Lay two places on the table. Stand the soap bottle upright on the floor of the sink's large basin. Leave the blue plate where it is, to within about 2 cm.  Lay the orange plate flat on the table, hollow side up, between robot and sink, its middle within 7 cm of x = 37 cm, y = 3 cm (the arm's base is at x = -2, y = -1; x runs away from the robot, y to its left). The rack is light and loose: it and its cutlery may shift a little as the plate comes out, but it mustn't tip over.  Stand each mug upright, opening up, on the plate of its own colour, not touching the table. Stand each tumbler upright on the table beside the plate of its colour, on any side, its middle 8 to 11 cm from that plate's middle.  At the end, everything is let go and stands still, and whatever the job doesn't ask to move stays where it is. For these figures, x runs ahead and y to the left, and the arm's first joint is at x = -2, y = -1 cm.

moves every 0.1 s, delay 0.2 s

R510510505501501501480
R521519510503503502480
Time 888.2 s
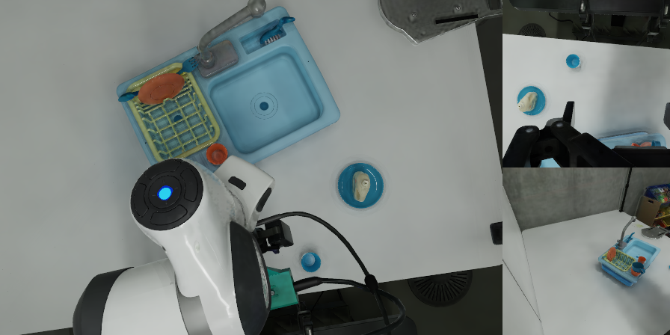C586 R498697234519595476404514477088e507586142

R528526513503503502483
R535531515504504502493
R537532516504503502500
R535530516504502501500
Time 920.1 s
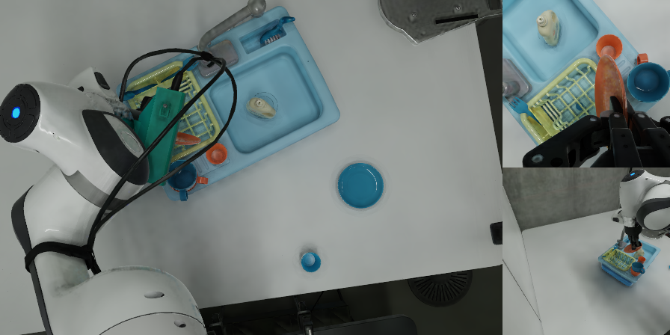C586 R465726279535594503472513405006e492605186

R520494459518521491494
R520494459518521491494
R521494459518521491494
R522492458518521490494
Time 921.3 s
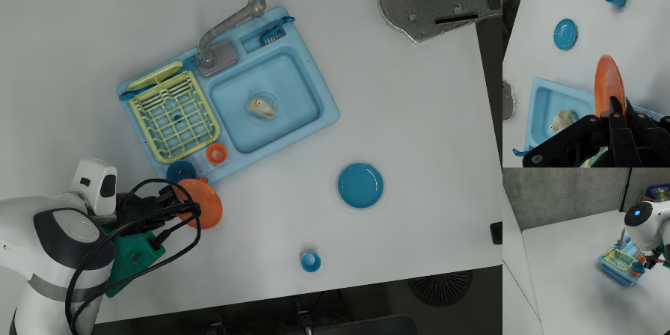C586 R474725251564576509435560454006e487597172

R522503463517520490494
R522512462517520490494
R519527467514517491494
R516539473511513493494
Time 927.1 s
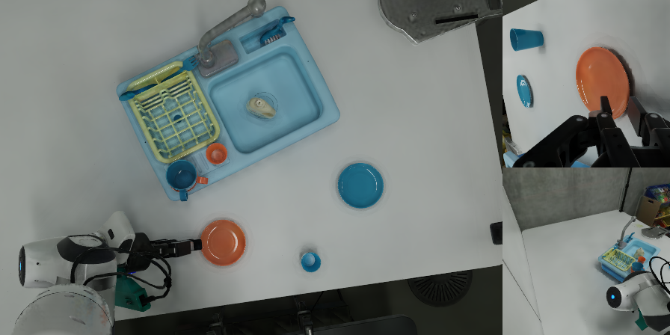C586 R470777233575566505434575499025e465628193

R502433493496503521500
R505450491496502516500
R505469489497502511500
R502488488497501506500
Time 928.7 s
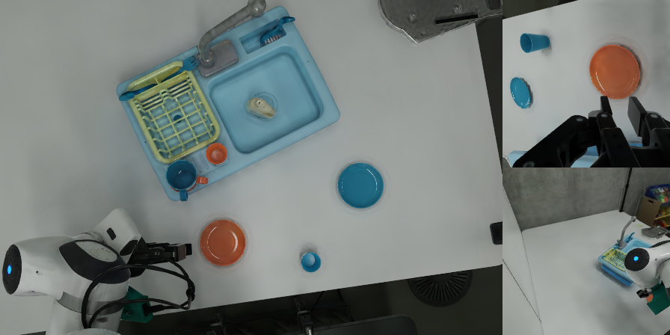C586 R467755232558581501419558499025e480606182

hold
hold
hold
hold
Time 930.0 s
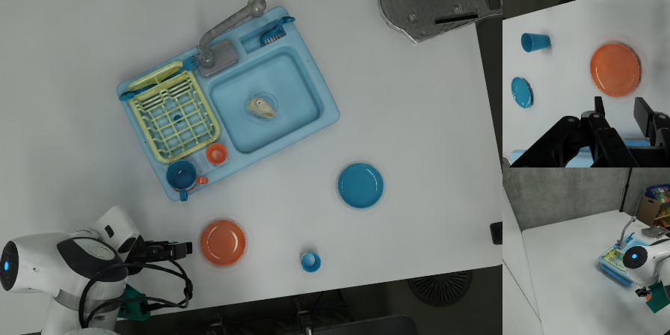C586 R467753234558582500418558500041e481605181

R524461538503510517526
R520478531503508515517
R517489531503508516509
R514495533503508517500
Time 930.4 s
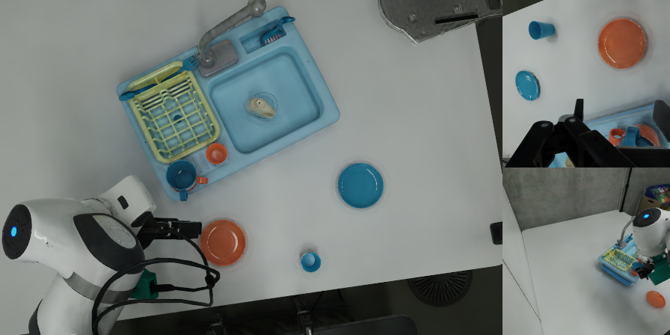C586 R471738245546588497412547509075e490598175

R510496529503507515500
R512494535504507516500
R513493540504508517500
R510494535504507515500
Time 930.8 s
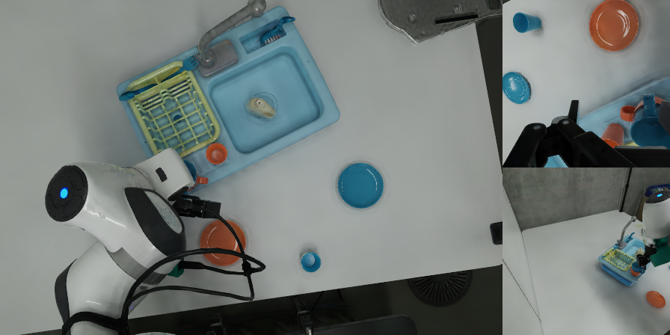C586 R476736254532594495407533519080e495597175

R512495538504507515500
R511497537504507514500
R510499536504507514500
R507501528503505510500
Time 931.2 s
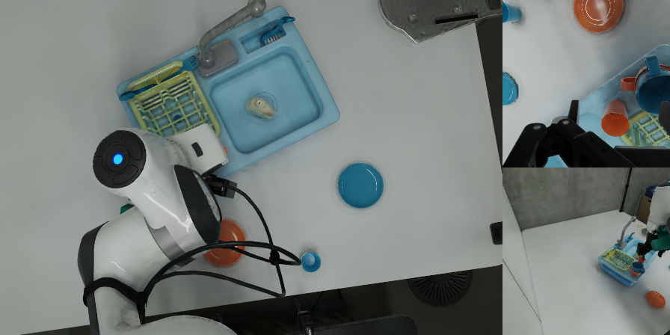C586 R480733264517598496406518528080e499597177

R505509522503503508500
R502514518502502506500
R500517515502501505500
R500516514502501504500
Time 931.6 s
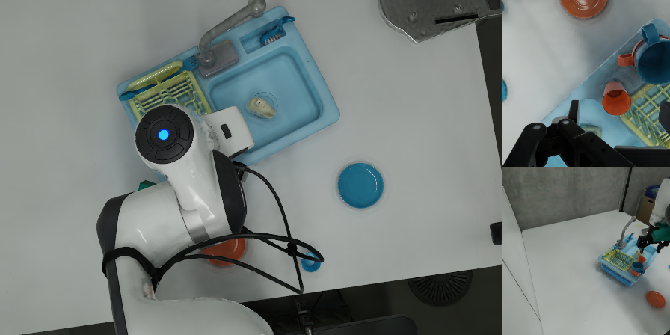C586 R483733271507600498406508534080e501598179

R501514514502501504500
R501512513502501504500
R501511513502501504500
R501511512502501504500
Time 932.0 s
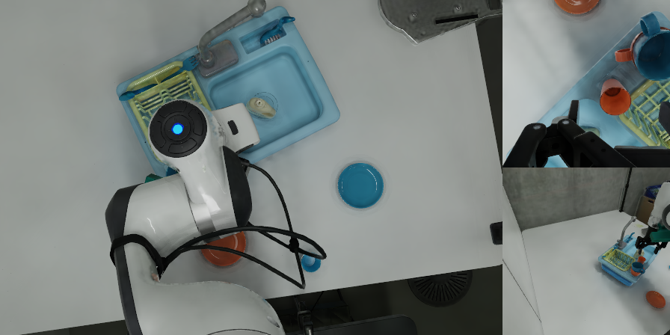C586 R483737273504600498407505536080e502600182

R501510511502501504500
R501508510502500503500
R500505508
R499503507
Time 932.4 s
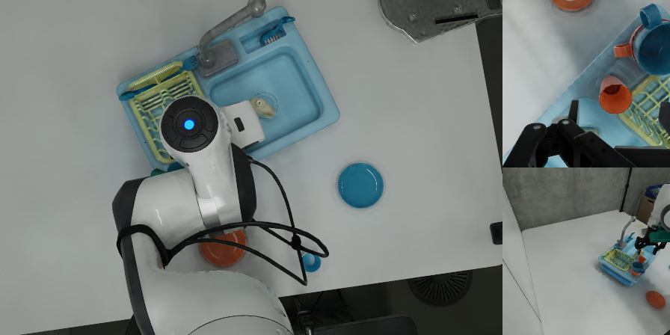C586 R484739275502600498407502538080e502602184

R499502506
R499502506
R500502505
R500503504
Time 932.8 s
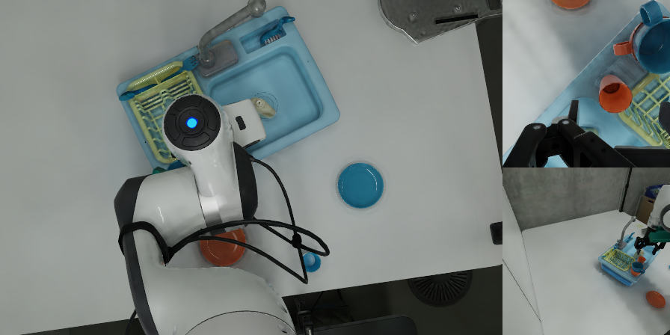C586 R484740275501600498407502538080e503602185

R500502503
R500502501
hold
hold
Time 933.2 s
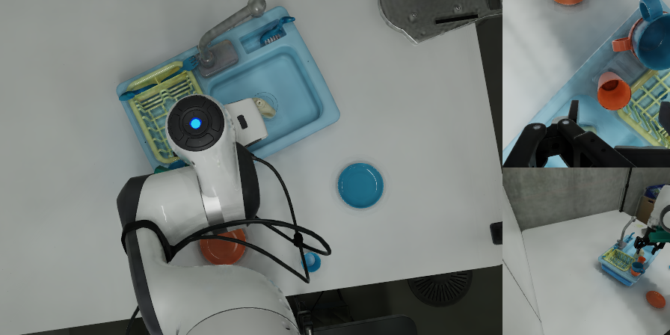C586 R484740276500600500407500537080e503602186

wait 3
R500508501
R499518502
R499525501
R500528501
R500526501
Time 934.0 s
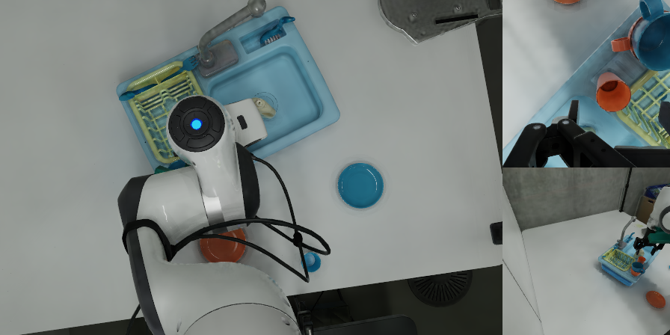C586 R483742277500600500407500537080e503603187

R501517502
R502513502
R502510502
R503509501
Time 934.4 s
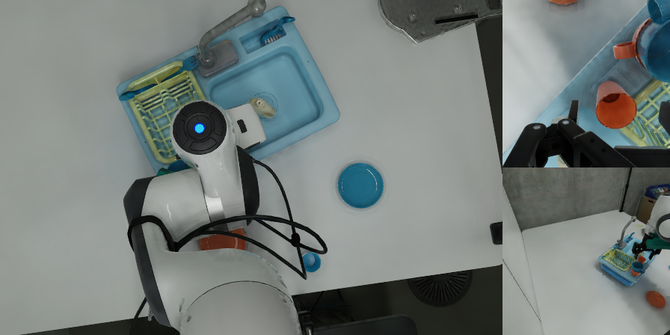C586 R483750276499600499407499537080e503607191

R503510501
R503511501
R504511501
R504508501
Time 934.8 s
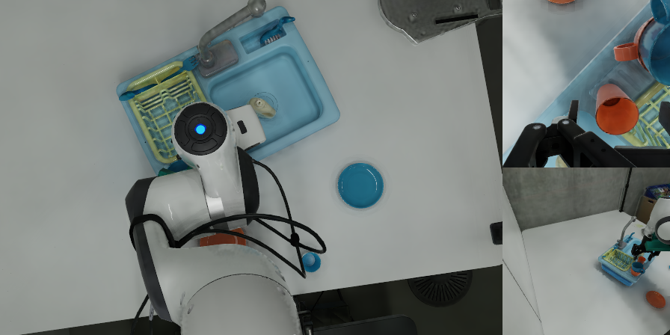C586 R482752276498600500407499537080e503608192

R504505501
R503503501
R503501502
R503501501
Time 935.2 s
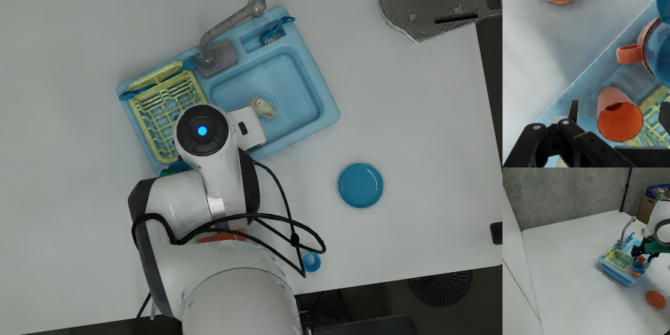C586 R483754276498600499407498538080e503609193

hold
hold
hold
hold
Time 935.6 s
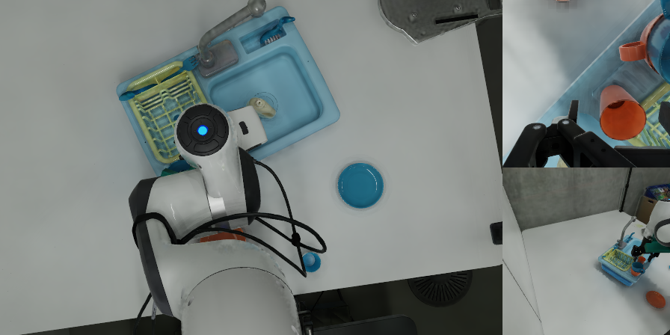C586 R483754276499600500407499537080e502609193

hold
R500500500500501500460
R500500500500501500460
R500500500500501500460
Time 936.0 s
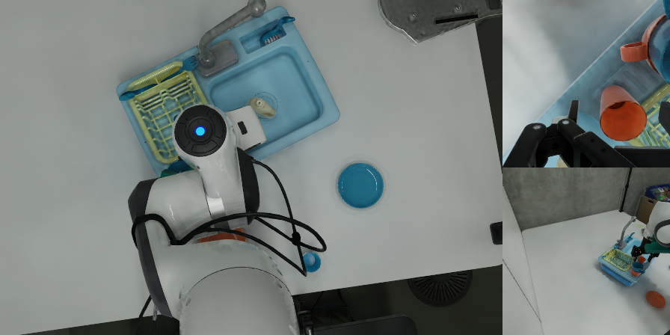C586 R483755276500600500407500536078e502609193

R500500500500501500460
R500500500500500500460
R499500500500500500460
R499500500500500500460
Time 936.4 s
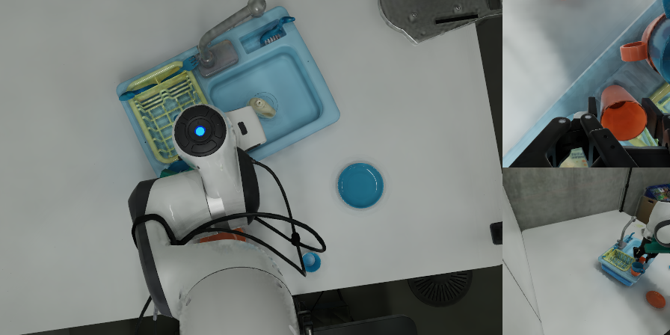C586 R483755276500600500407500537046e502609193

R499500500500500500460
R499500500500500500460
hold
hold
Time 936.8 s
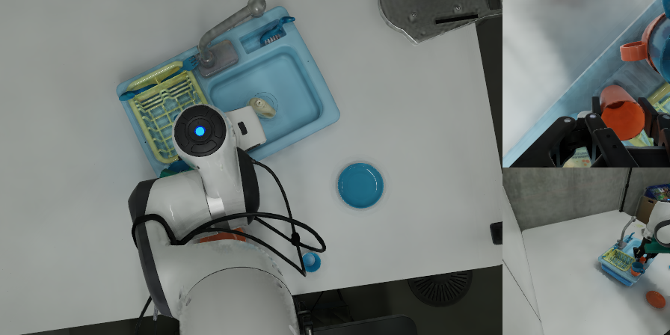C586 R483755276500600500407500537042e502609193

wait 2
R501491496
R502483492
R502474492
R502465492
R502469490
R502476486
R502484484
R502490483
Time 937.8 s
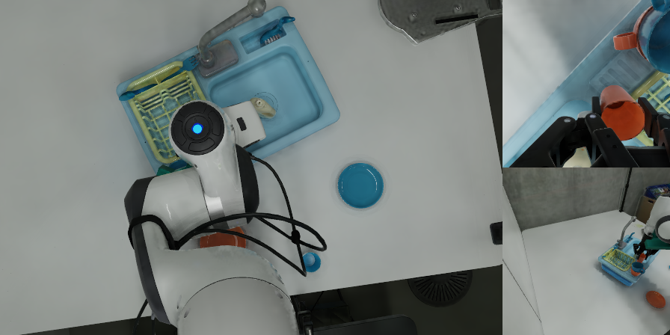C586 R483749278500600502407499537042e502607191

R501492484497500500490
R501492485
R501492488
R500493491
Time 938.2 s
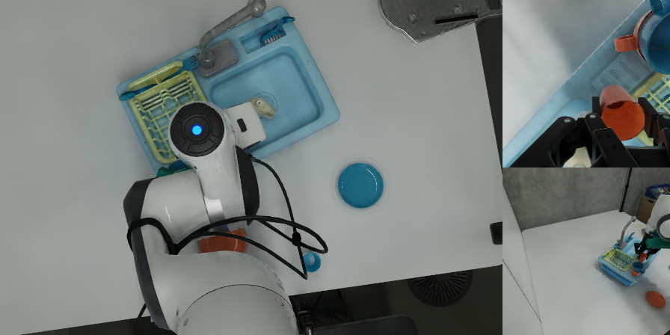C586 R484748277501600501407500537042e502606189

R500495495
R500498498
hold
R499502502
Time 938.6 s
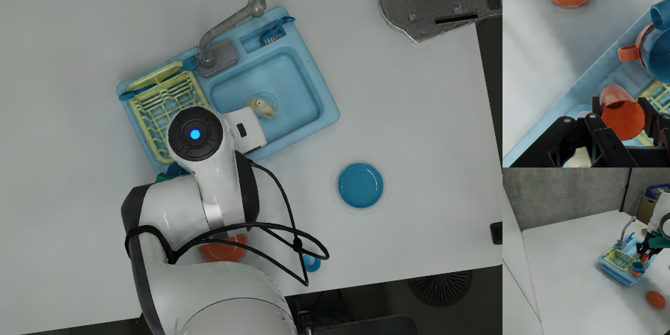C586 R484745274501600500407501537042e502604187

R499503502
R500503502
R500503502
R500503502
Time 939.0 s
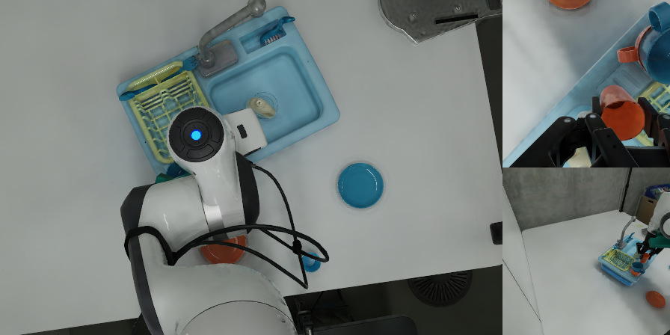C586 R484745274501600500407501538042e502603187

R500503502
R500503502
R500503502
R500502503
R499502503
R499501503
R499500504
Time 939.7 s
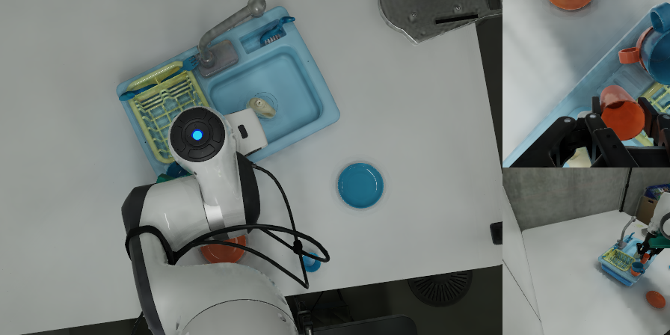C586 R484746274500600499407501537042e502604187

R499500504
R499500503
hold
hold
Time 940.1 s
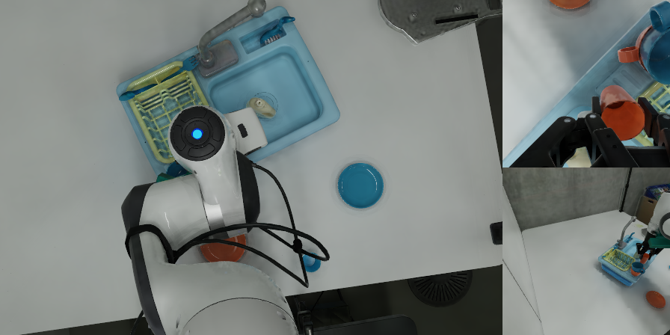C586 R484746274500600500407500537042e502604187

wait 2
R504488493500496500490
R508476487500491500490
R515481476500485500490
R521488464500480500490
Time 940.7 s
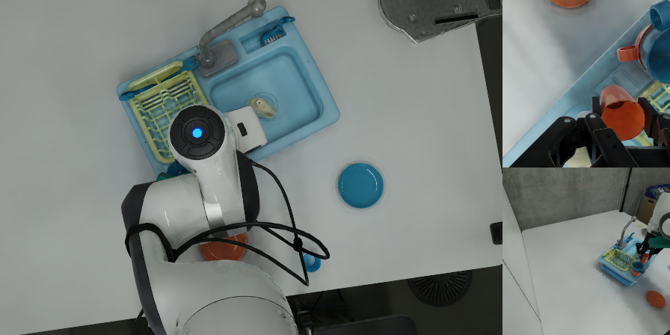C586 R484746275500600500406500535042e503604187

R525498454499478499490
R525506451500477499490
R523515454501477499490
R522521457502477499490
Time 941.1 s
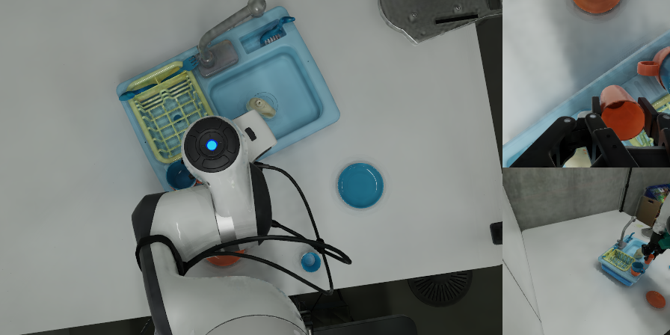C586 R488745268499600499401500517042e505601184

R518518466502482499490
R515524472502485499490
R512530478502488499490
R509532483502490499490
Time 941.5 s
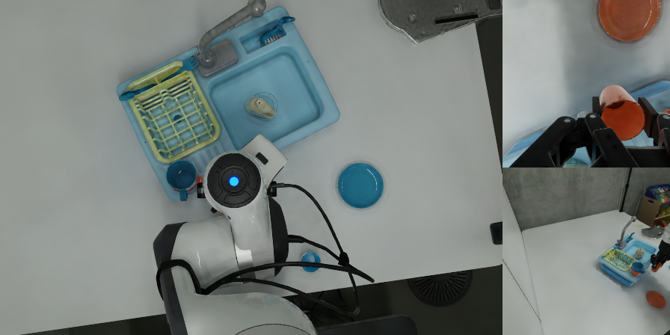C586 R494752258499600498400499498042e507601183

R507540488501492499490
R506542492501494498490
R506541495501496498490
R504530498501497498490
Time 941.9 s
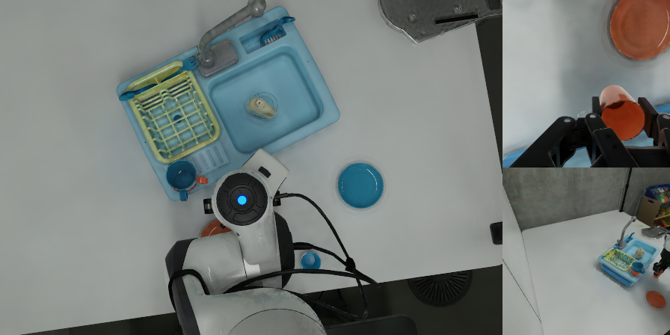C586 R495761253498600499401498489042e508604187

R502525501501497498490
R501521504502498498490
R502518504502498498490
R502517503502498498490
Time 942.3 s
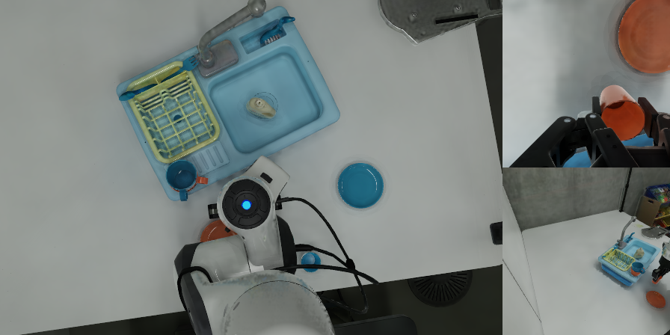C586 R496771251498600498401498488042e508610194

R502515502501498498490
R502513502501498498490
R502511502502498498490
R502511502502498498490
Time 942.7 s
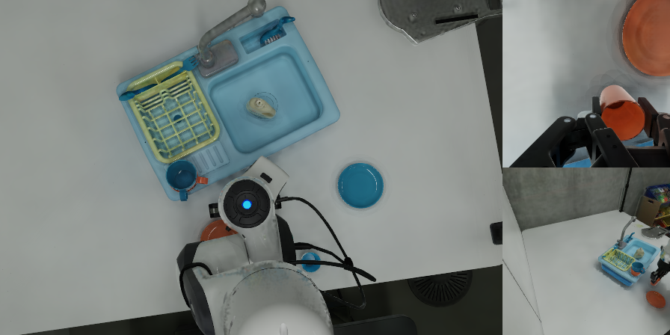C586 R496775252498600498401498488042e508613197

R502510501502498498490
R502508501501498498490
R502505502501498498490
R502502502502498498490
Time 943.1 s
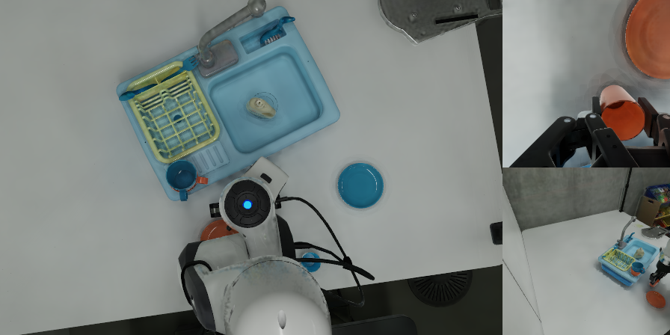C586 R496779252498600499401498488042e508615200

R502500502502498497490
R502500501502498497490
R502500500501498498490
hold
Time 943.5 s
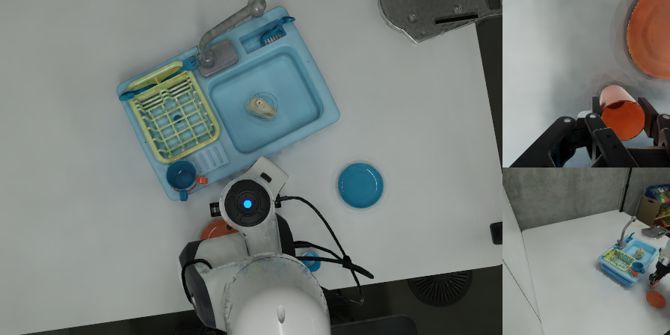C586 R496780252498600499401498487042e507616200

hold
hold
hold
hold
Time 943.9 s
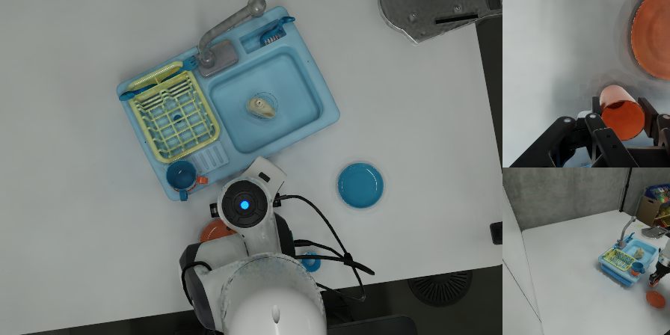C586 R497780253500600500401500485042e506616200

hold
hold
hold
R499498499500500500540
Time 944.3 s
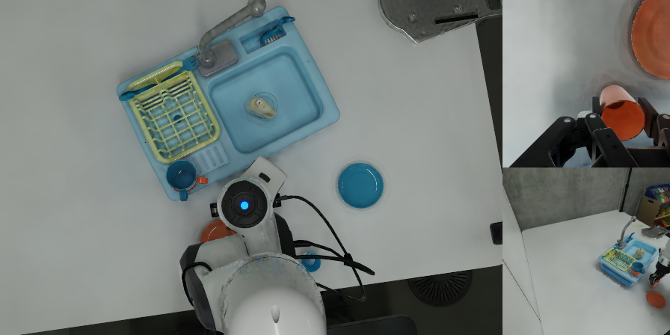C586 R497780253500600500401500486042e506617200

R499498499500500500540
R499478499500500500540
R500459499500500500540
R500439499500500500536
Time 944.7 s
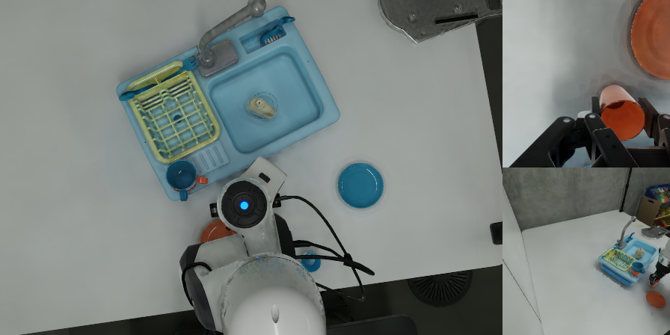C586 R497780253500600500401500486047e506616200

R500425495499500500527
R499417493498501500518
R498416491497501500510
R489421494495500500500
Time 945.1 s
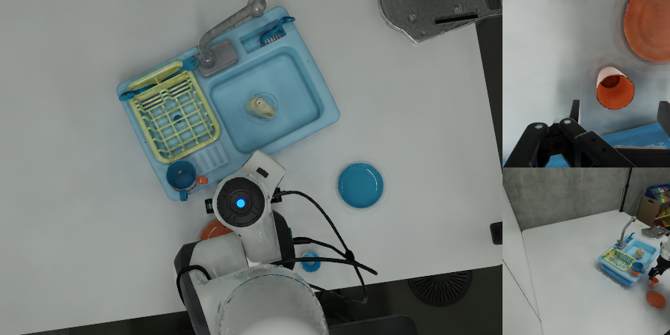C586 R496768255500600502401501486082e507609193

R480427497493499500500
R470443502491499501500
R464457509490499501500
R463470512490499502500
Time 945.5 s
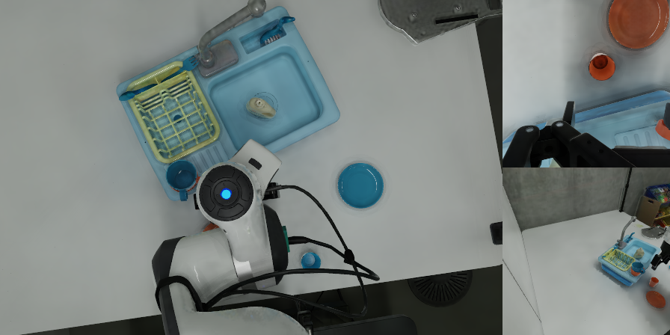C586 R493747257502600500401502487087e506598179

R460480515490500502500
R459486516490500502500
R461492516490501502500
R466496514490501502500
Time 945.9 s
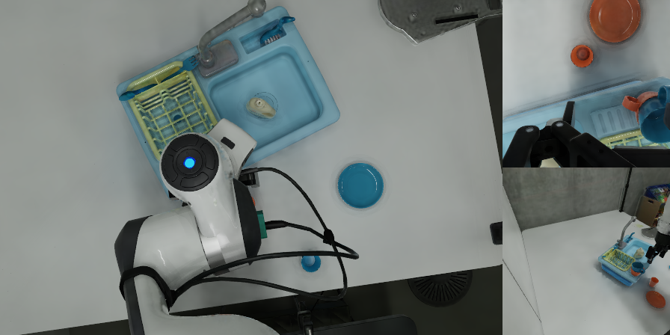C586 R483737260503600493401502485087e504597176

R471500512491501502500
R475503510492501502500
R477503508492501502500
R479503506493501503500
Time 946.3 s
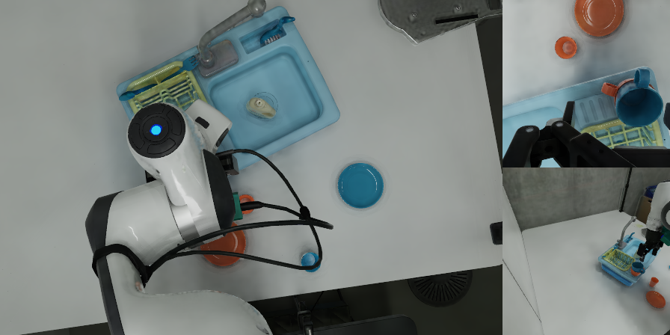C586 R476736265504599488401502485087e502600181

R481501505494501503500
R482500504494501503500
R482499502494501502500
R482499502494501502500
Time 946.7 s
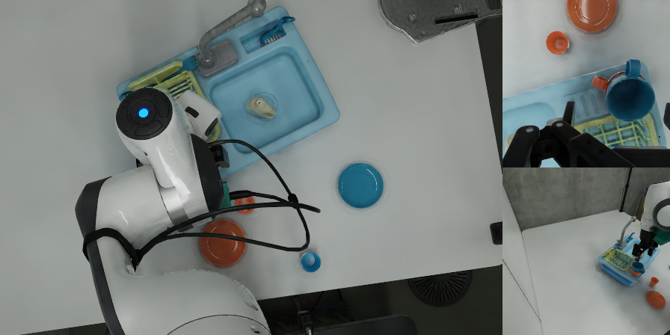C586 R472738267504599486401502485087e501602185

R483499501494501503500
R486498500495500503500
R489498499495500503500
R491497498495501503500
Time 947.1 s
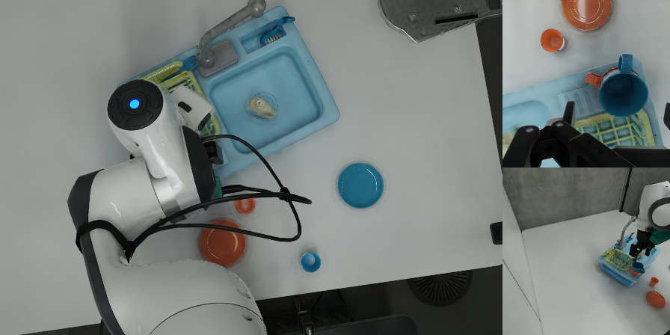C586 R470738268504599484401502486087e500604187

R491496497495501503500
R491495497496501503500
R491495497496501503500
R492496498497500502500
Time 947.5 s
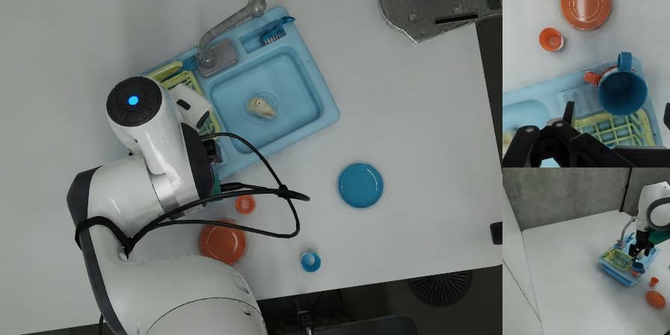C586 R469739269504598483401502486087e500605188

R495498499498499502500
R498500500
hold
hold
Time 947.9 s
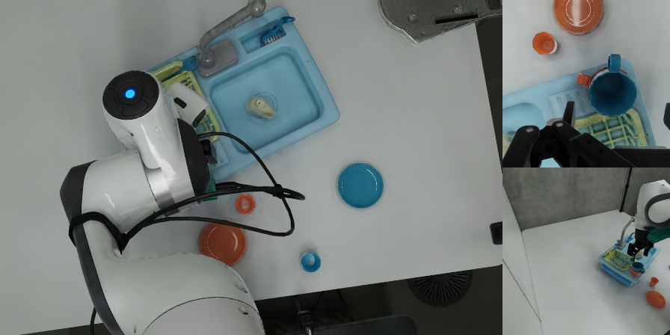C586 R467737268502598480401500487087e499605188

R502500500
R502499500
hold
hold
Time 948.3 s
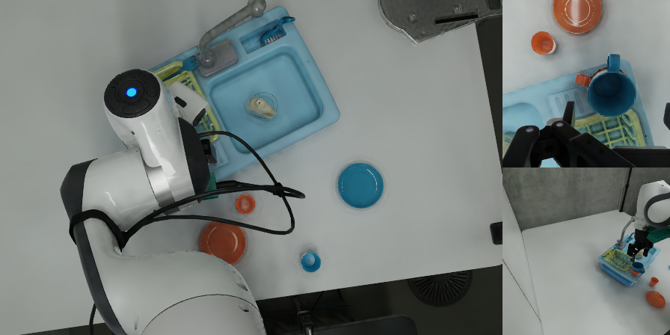C586 R467738268502598480401499486087e499605189

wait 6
R501509499
R501516498
R501523498
R501522498
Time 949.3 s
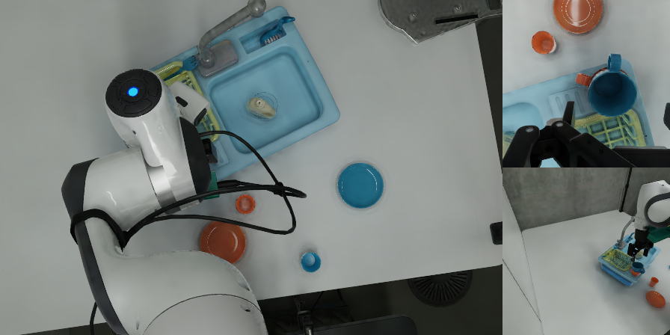C586 R467738268502598480401499486087e500606189

R501522499
R501520499
R502518499
R502517499
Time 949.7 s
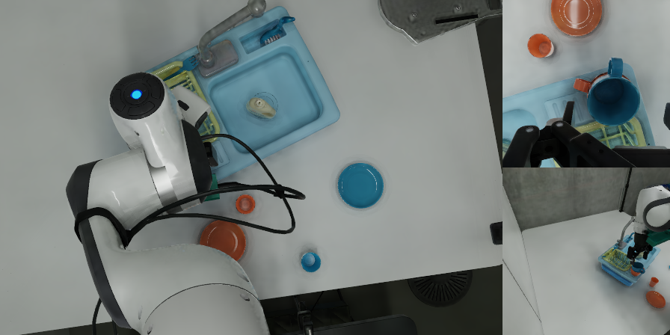C586 R467742267501598478401498486087e499607191

R503517499
R503517499
R504517499
R504514500
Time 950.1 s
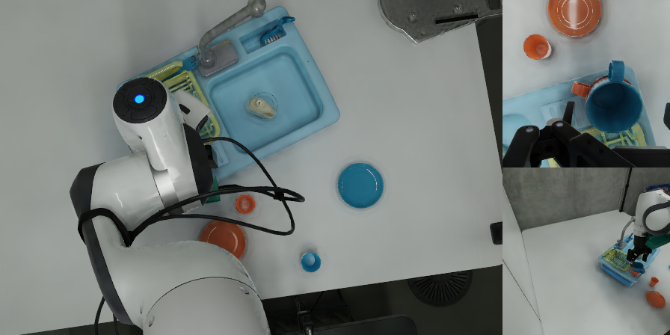C586 R466746266501598478401498486087e499608192

R504511501
R504508502
R504507502
R503506502
